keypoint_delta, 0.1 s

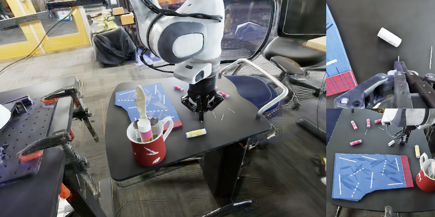R 92 401 458, 1 100 0, 100 -1 -1, 1. Camera 414, -5 61 79, 100 9 0

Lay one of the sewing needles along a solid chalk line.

R480468500502500498493500499
